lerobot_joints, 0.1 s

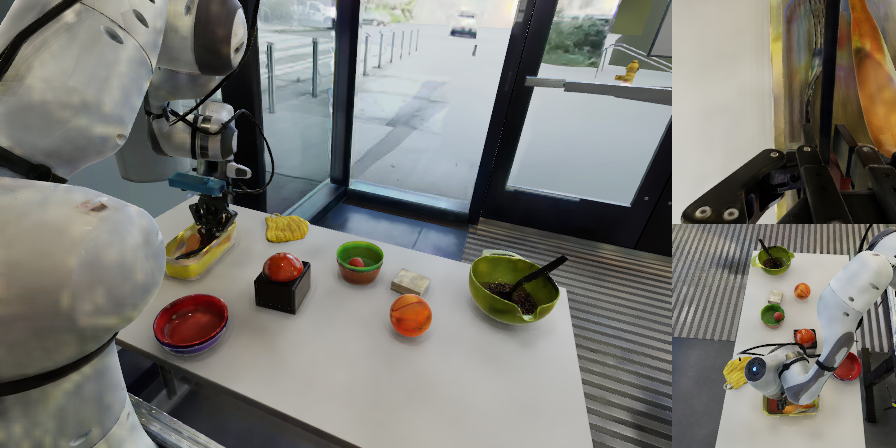R joints 13 47 15 -94 -8 128 26, 538 292 50, -26 -2 -96, -6 100 0, 20. Camera -116 -325 599, 80 32 -50, 39 -92 3
{"j1.pos": 13.3, "j2.pos": 46.7, "j3.pos": 14.8, "j4.pos": -94.3, "j5.pos": -8.1, "j6.pos": 128.1, "j7.pos": 26.1, "grip.pos": 23}

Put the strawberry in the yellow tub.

{"j1.pos": 11.4, "j2.pos": 39.6, "j3.pos": 15.5, "j4.pos": -98.6, "j5.pos": -7.4, "j6.pos": 125.6, "j7.pos": 24.8, "grip.pos": 23}
